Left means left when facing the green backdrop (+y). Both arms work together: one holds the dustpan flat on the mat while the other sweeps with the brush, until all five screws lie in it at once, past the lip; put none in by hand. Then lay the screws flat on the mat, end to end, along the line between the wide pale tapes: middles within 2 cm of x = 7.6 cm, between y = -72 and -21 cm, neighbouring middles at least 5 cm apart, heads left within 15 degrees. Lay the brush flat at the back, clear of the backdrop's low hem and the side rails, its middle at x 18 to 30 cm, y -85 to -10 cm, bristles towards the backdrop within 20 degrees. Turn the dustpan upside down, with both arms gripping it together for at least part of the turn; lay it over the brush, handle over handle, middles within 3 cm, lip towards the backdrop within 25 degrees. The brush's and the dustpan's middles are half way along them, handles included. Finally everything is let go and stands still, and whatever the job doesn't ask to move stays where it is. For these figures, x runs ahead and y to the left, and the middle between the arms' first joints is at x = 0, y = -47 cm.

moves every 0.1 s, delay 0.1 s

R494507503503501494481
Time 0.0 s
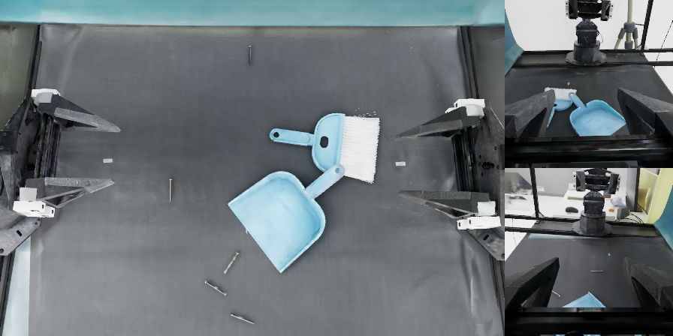C574 R537635286400505502501496600063 L455635288600504500499502400063

R488515507506502488481
R480526513511503479489
R474532519514504474500
R473542525516502467500
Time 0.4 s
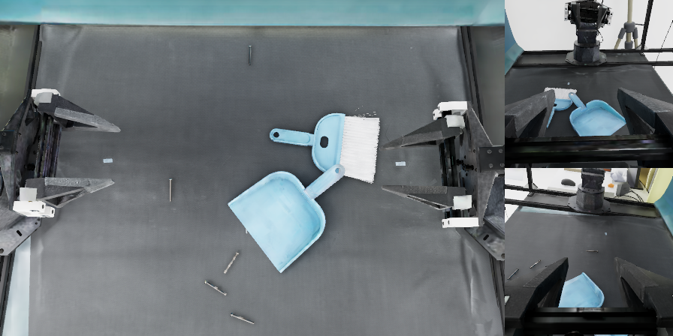C574 R533643288403523504501488599045 L455635288600504500499502400063

R474550528517501462500
R479555525512496459500
R484558522508492458500
R489556512501487460500
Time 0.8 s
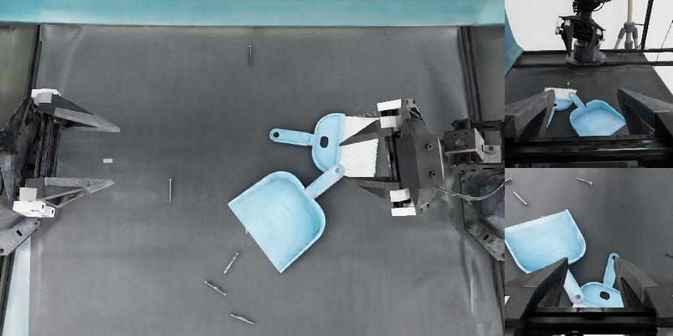C574 R525664297425565510486469594045 L455635288600504500499502400063

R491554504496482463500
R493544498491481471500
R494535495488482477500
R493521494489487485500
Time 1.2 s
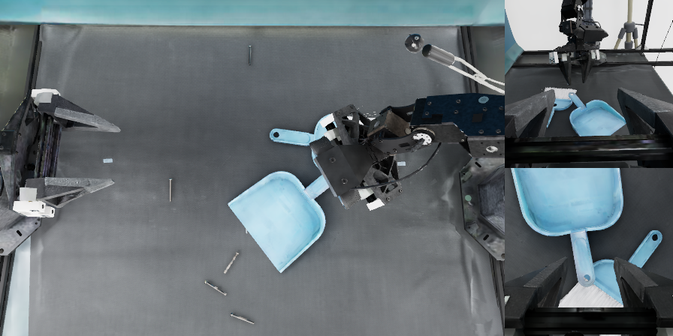C574 R524685297461592494453486587045 L455635288600504500499502400063

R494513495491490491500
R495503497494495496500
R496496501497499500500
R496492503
